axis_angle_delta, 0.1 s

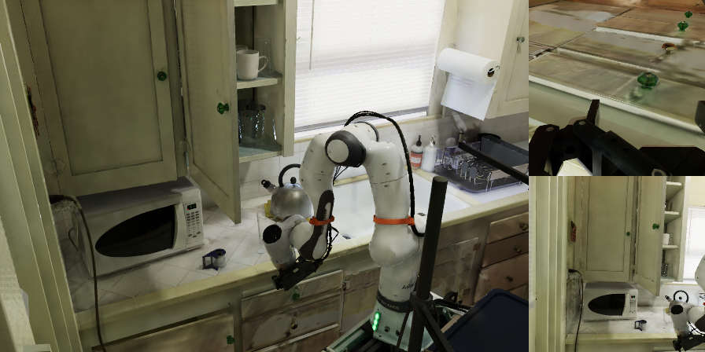R 398 45 -43, 10 -45 -88, 27 87 -41, 88. Camera -649 1148 1142, 67 -60 -43, -67 -74 0

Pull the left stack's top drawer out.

position: 0.8 -0.3 -2.3; rotation: -0.61 -0.70 -0.37 1.0
